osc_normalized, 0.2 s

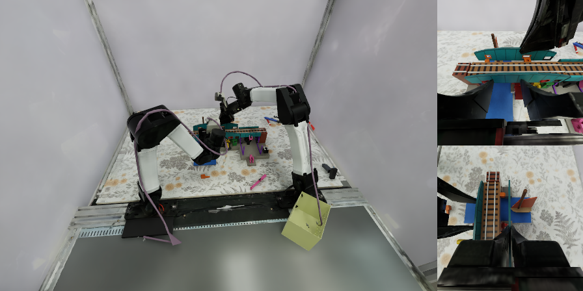R 417 5 122, 1 86 -50, 100 0 1, 5. L 324 47 102, 99 0 -17, 0 -100 0, 68. Camera -381 67 707, 73 -6 -69, -8 -100 0

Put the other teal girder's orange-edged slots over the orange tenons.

[-0.003, -0.002, -0.002, 0.000, 0.000, 0.000, 1.00, 0.000, 0.000, 0.000, 0.000, 0.000, 0.000, -0.59]
